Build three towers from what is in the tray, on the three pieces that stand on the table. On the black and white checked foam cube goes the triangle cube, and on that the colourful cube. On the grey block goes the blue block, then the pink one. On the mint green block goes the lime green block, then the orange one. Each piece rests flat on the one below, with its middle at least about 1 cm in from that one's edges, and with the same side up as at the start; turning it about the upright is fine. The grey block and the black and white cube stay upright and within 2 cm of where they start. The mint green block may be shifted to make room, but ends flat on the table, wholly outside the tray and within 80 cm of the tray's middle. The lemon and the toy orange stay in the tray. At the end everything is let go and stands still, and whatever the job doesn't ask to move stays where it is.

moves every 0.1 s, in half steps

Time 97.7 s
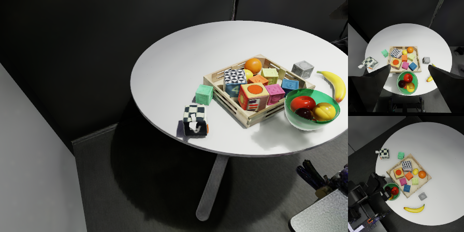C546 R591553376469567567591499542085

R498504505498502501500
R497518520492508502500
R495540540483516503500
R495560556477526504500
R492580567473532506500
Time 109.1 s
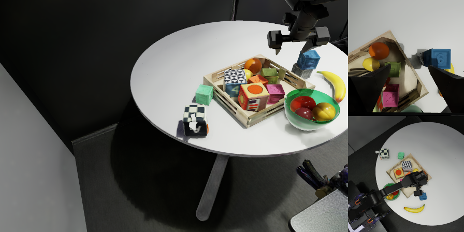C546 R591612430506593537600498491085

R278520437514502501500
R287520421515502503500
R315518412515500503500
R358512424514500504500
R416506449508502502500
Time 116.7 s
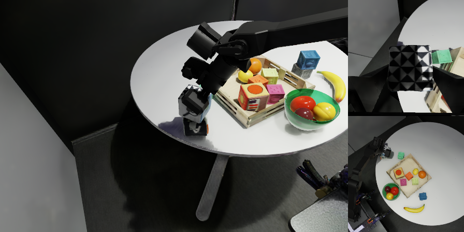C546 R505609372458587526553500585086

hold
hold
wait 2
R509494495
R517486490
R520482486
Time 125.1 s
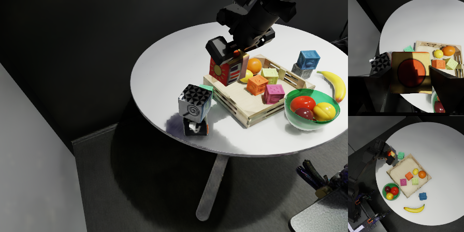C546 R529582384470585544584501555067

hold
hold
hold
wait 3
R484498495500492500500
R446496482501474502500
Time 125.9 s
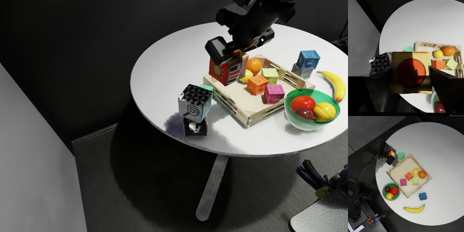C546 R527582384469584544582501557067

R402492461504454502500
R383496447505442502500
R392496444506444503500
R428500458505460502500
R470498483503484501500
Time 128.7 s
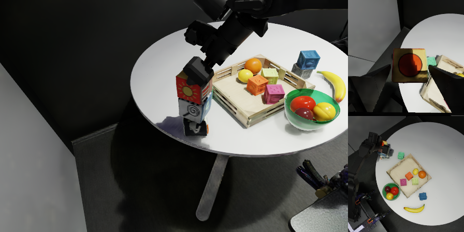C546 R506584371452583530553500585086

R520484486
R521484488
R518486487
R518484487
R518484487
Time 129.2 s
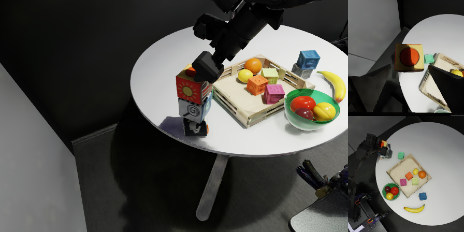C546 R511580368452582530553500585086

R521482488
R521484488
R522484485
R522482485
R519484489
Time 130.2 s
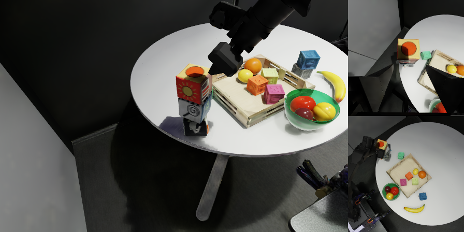C546 R518573363452582530553500585073

hold
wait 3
R510514517497506499500
R540552562493526495500
R587604614485550490500
R637648645479572487500
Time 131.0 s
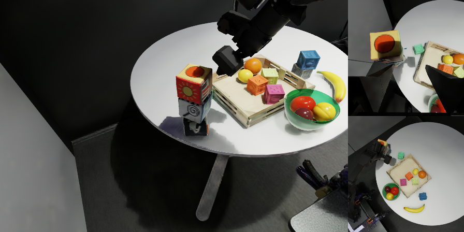C546 R530587378463586534571502570072

R678668643476582486500
R698668618477584488500
R698650586480578489500
R668620549486564492500
R608572519491540496500
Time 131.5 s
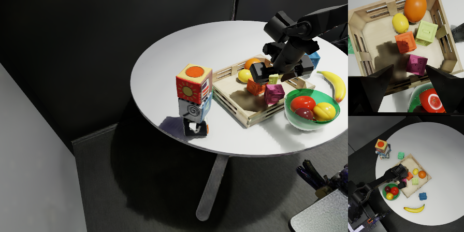C546 R575622401495594534599501513072

R542528506496516498500
R505504502
hold
hold
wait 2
R505502504496510500500
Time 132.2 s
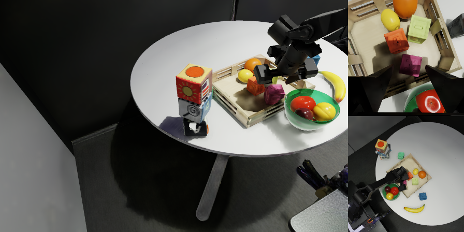C546 R578623401497594533600500508072

R505502509489520501500
R504498511487524501500
R506498510487524501500
R504502507494514501500
R499508503
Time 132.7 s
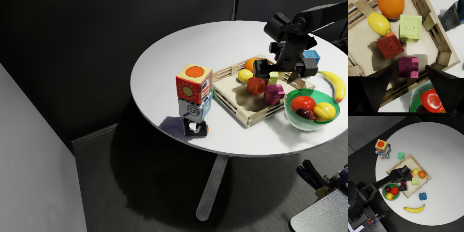C546 R579624403502597525600500491072

R498516504
R498524505
R500530509
R504532507
R501530506
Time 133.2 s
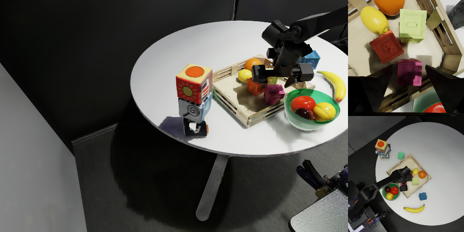C546 R579630405502597525600500492072

R500522504
R498518505
R500518504
R500516504
R499508503
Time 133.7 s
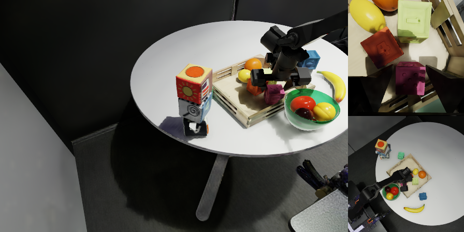C546 R579634406502597525600500492072

R498502501500500500467
R500500500500500500467
R500500500500500500481
R500502500500500500495
R500502500500500500495
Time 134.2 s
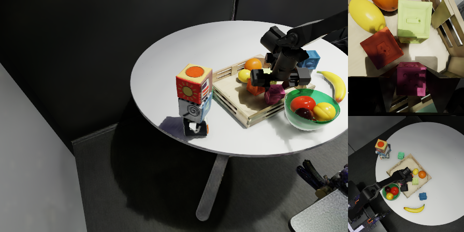C546 R579635406502597525600500492044

R499500498500500500495
R499488498500500500505
R502476499
R500470500
R498468501
R500468500
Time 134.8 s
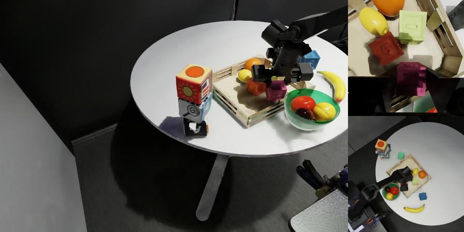C546 R579629406502597525600500492044

R500476500
R498476501
R500472500
R498468501
R498468501
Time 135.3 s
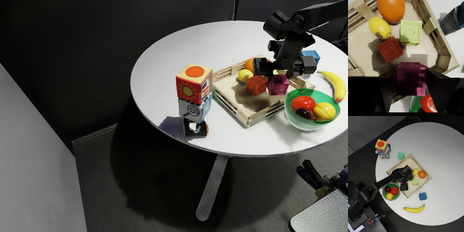C546 R579623406502597525600500492044

R498468501
R501476502
R499486503
R500496500
hold
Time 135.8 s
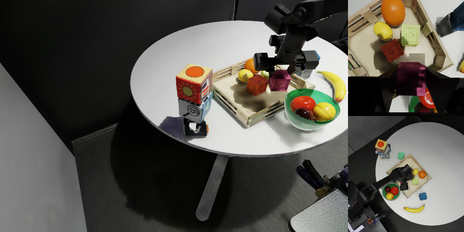C546 R579619406502597525600500492044

hold
hold
hold
R513488518
R550466559507500501500
R602436603514500501500
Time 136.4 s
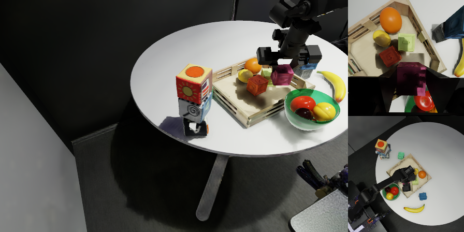C546 R586614414501596528600501492044

R649414625521500500500
R671408615523500496500
R658418585519500494500
R607446547513500495500
R547480517
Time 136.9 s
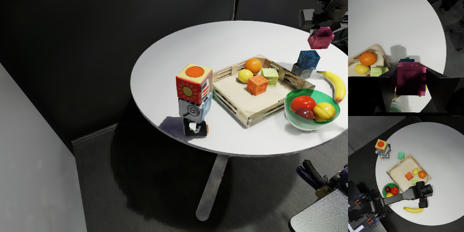C546 R620597435504591541600500491044

R506500503
R496500500
hold
hold
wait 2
R499510507
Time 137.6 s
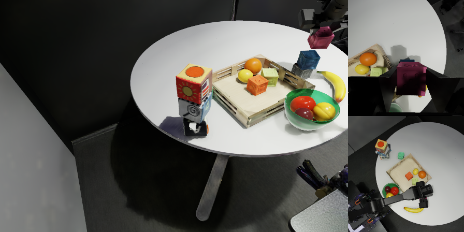C546 R620597436503591542600500492044

R498520513
R498520513
R499522507
R502526503
R498530501
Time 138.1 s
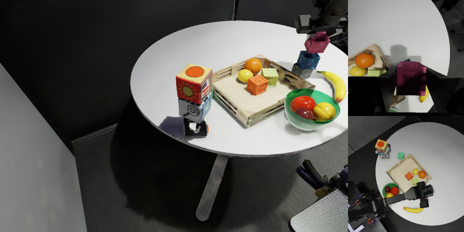C546 R620603438503591541600500492044

R499522498
R500516500
R501512502
R500512500
R500510500
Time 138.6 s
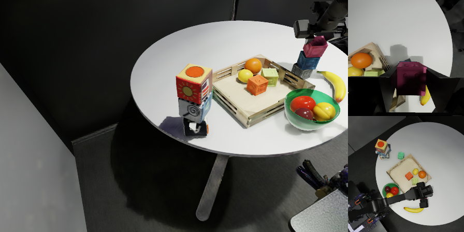C546 R620607438503591542600500492044

R500506500500500500528
R500500500500500500528
R502502499497500499518
hold
hold
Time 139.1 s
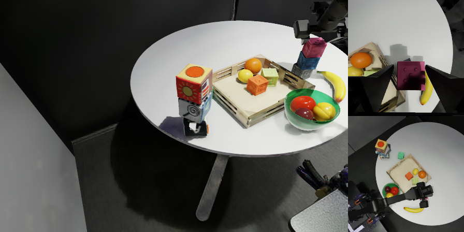C546 R619607438503591541600500492071

hold
hold
hold
R501492490
R498486480
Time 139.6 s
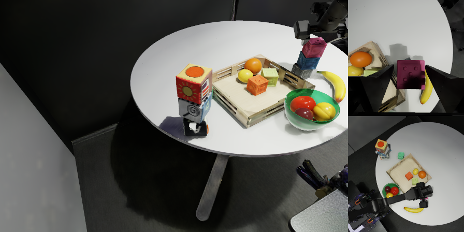C546 R619607436504591541600500492071

R496482477
R496482477
R498482476
R500484479
R500484479
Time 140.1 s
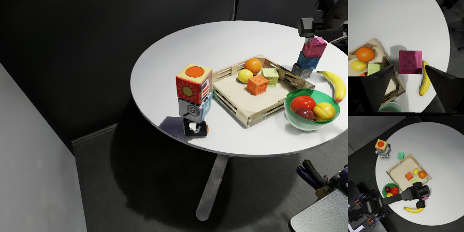C546 R619602431503591541600500492071

R497484479
R498482476
R498482476
R498482476
R499486478
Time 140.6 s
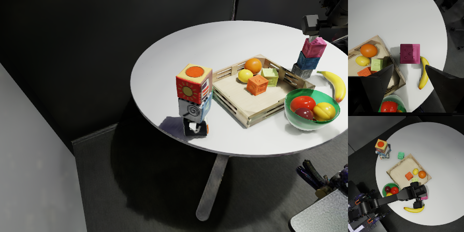C546 R618598425503591541600500492071

R499484478
R499482478
R498482476
R498482476
R498482476
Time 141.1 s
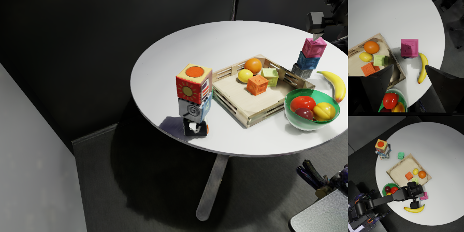C546 R618593419503591541600500492071

R498486480
R499488482
R500488484
R501492490
R498496497
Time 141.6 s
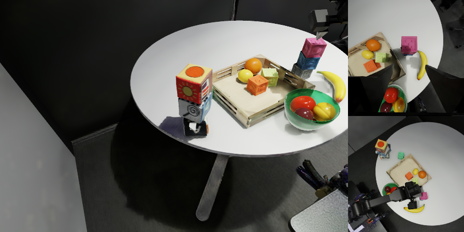C546 R617591416503591541600500492071

hold
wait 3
R491508505
R468532520504502500500
R436562536508502498500
R406588544512502498500
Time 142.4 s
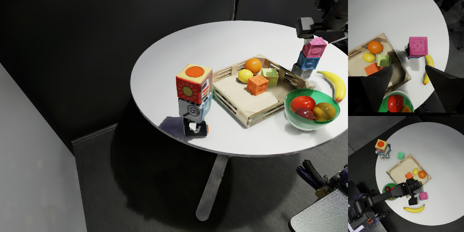C546 R608599421505589545600499491071

R389600540515502498500
R384604527516502500500
R391596514516502500500
R411578505513502502500
R444548499508502502500
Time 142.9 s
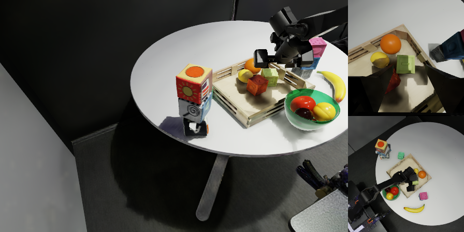C546 R583622424505583555600500490071

R479520500
R497504499
hold
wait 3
R499506507
R502520512
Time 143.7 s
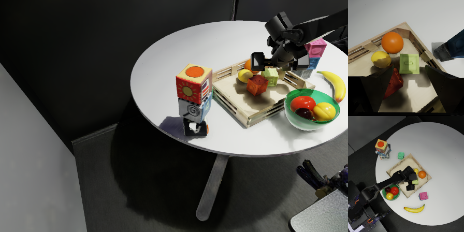C546 R582624425506583556599501489071

R501522518
R503526517
R500522521
R502524520
R501518513
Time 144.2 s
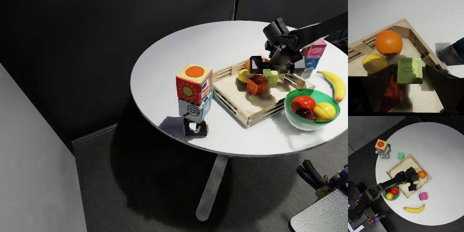C546 R582630429506582556599501489071

R500516512
R501516511
R500512509
R499508507
R501506502499498498467
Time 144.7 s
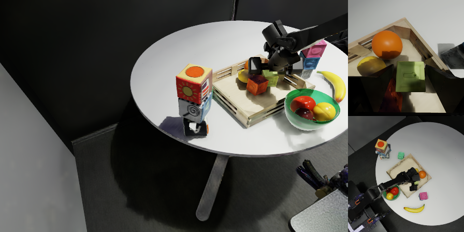C546 R582632431505582557599501489065

R500504500499498498467
R500504500500500500480
R499502498500500500495
R503504498499500498495
R499502498500500500495
R501492497500498500505
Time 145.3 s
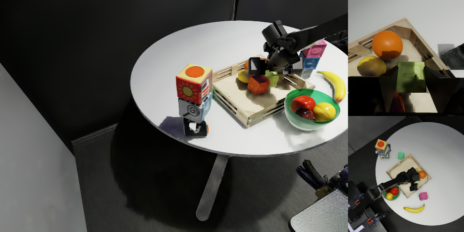C546 R582632431505582557599501490044

R499478498
R501476497500496500500
R498468501500492500500
R498466504502488499500
R498468501502488499500
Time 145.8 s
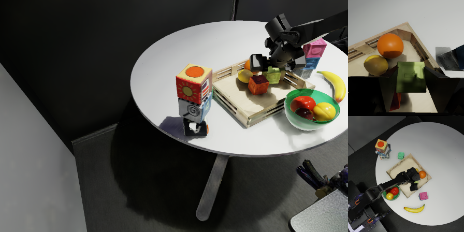C546 R583627431503583556600499496044

R497466502503486501500
R498466501503482501500
R498468501500482500500
R498468501502478499500
R498464501502472499500
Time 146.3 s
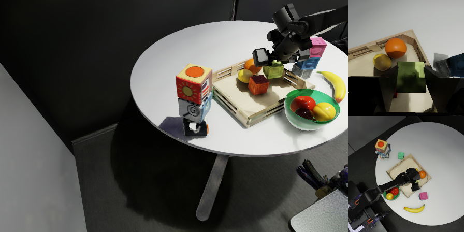C546 R583621431494583556599500512044

R501468502502474499500
R499478503503484501500
R499488503
R497494502
R497494502
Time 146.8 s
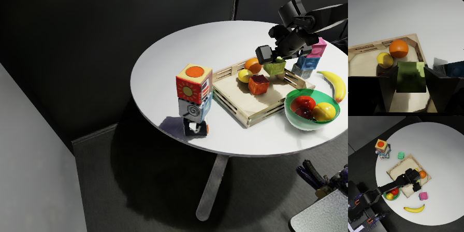C546 R583618431488583555598500521044

R499494503
R499494503
R499496503
hold
R498496501
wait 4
R481502499500494500500
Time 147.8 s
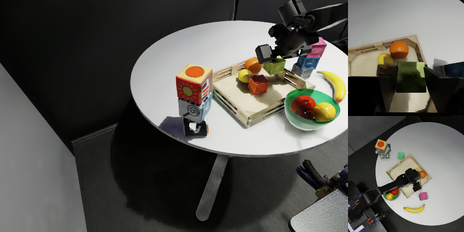C546 R582617431488582556598500522044

R426496498500480500500
R359492490503460501500
R300490471506442503500
R273488449509432504500
R271488428509432504500
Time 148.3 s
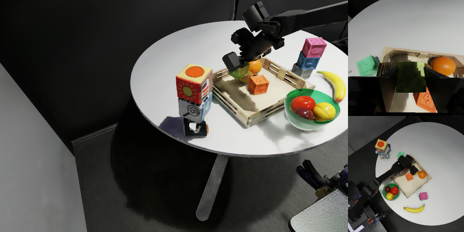C546 R540616424463580548580500560044

R294490412506436503500
R338494417506448503500
R401496443504468502500
R461500476503488501500
R496500498
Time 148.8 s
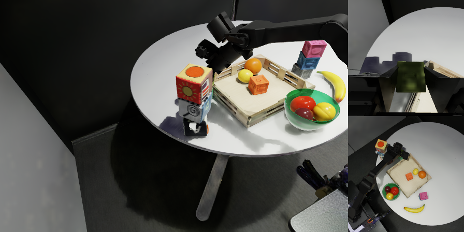C546 R512615409448577536557500582044

hold
hold
hold
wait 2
R501510502
R497520499
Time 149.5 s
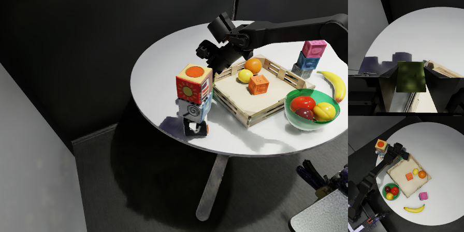C546 R512616410448577537557500582044

R500524500
R500520500
R500514500
R500508500
R500504500500500500528
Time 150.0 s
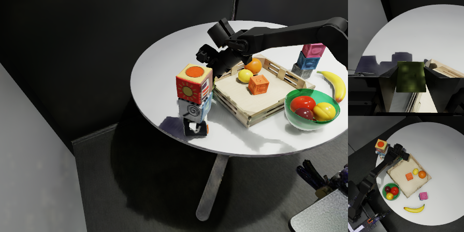C546 R512619410448577537558500582049

R500504500500500500528
R500504500500500500518
hold
hold
hold
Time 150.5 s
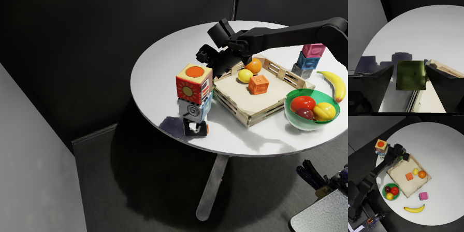C546 R512620410448577537558500582071

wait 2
R506492494
R515482489
R519480489
R515474489
R516478488
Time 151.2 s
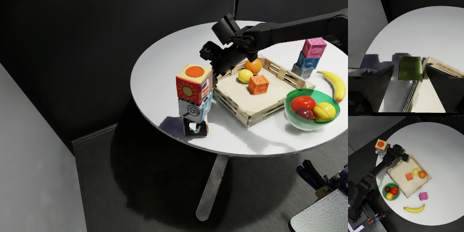C546 R515615407448577537558500582071

R516478488
R516478488
R515482489
R510484490
R506494494
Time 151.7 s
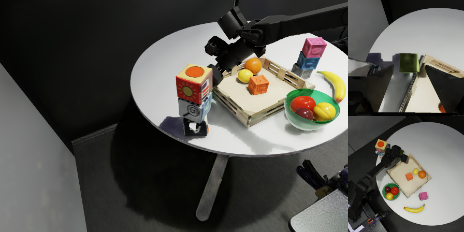C546 R519611405448577537558500581071

R502496499
hold
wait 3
R506502503
R526506509499506498500
R551512517497514499500
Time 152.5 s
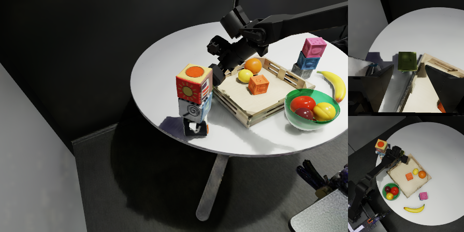C546 R522611406449577538560500580071

R578518525499522498500
R597522525500526500500
R612526519500530500500
R620528513498532501500
R624528503500532500500
